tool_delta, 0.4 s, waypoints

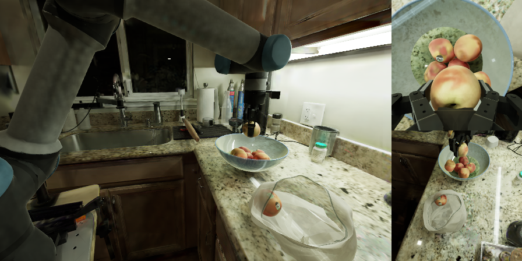R 215 189 587, 0 100 0, -33 0 -94, 64. Camera 355, 0 30 95, 100 1 0

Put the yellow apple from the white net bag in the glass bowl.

R508472546500500507460
